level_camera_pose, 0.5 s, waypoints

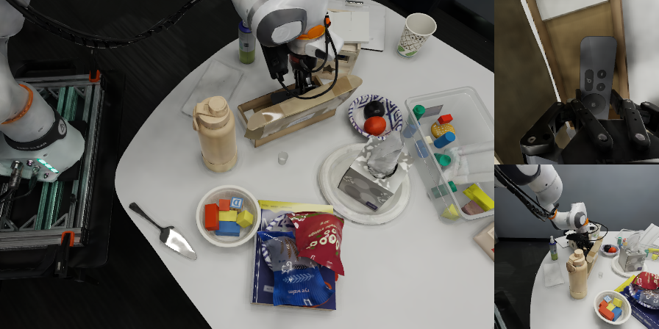R 152 840 619, 7 99 -13, -19 14 97, 48. Camera 909, 0 90 43, 100 0 0
R538710405507599487481514597048

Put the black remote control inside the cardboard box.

R540719405506599486481515597026
